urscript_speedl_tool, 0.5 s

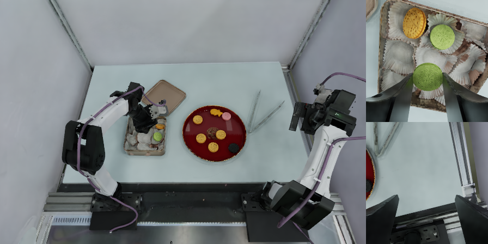R 427 738 397, 15 82 55, 96 0 -26, 85. L -196 875 493, 36 93 10, 24 1 -97, 42. Camera 967, -3 86 51, 100 3 0

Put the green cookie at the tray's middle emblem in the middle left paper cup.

speedl(in_tool([0.000, 0.000, 0.000, 0.00, 0.00, 0.00]), a=5) # right
rq_move(0) # right
speedl(in_tool([-0.088, -0.014, -0.008, -0.02, 0.00, 0.00]), a=5) # left
rq_move(160) # left
